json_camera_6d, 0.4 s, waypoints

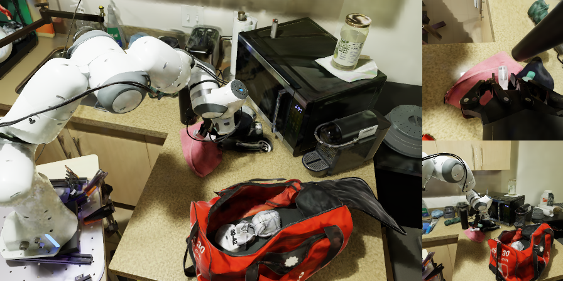R -40 -41 1379, -39 35 85, 38 -78 49, 48. Camera 1059, 0 -68 -73
{"arm": {"position": [-0.040, -0.041, 1.379], "rotation": [-0.839, -0.514, -0.177, 0.376, -0.784, 0.494], "gripper": 0.048}}

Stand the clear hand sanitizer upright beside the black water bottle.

{"arm": {"position": [-0.029, -0.029, 1.410], "rotation": [-0.853, -0.492, -0.176, 0.365, -0.801, 0.475], "gripper": 0.048}}
